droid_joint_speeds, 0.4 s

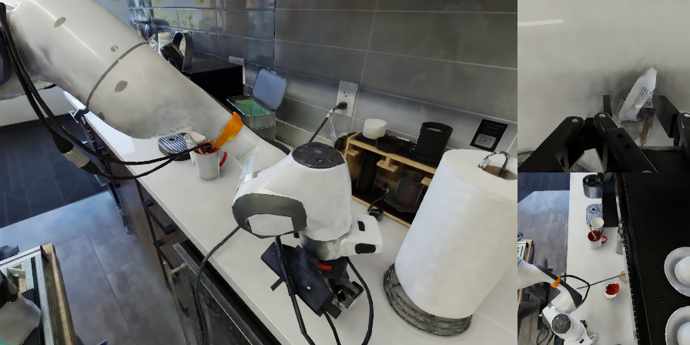R joints -25 32 -13 -103 13 147 -43, 567 -422 24, 17 -12 -98, 6 99 -11, 47. Camera 249 -579 530, 53 66 -54, 78 -62 0

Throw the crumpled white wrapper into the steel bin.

[0.02, 0.00, -0.02, -0.01, -0.02, 0.02, 0.03, 1.00]
